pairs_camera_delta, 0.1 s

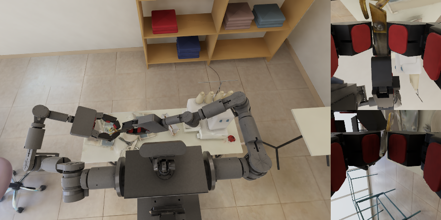R -265 135 1148, -86 22 46, 51 41 76, 2. L -306 134 1173, 85 26 45, 8 -92 38, 3. Camera 1280, -2 -46 -89

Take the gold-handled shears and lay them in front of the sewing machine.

R: position x=-8 y=+2 z=+4 rotation rx=-0.1 ry=-0.1 rz=+0.0 grip=-2 | L: position x=-4 y=+1 z=+2 rotation rx=-0.3 ry=-0.3 rz=+0.2 grip=-3
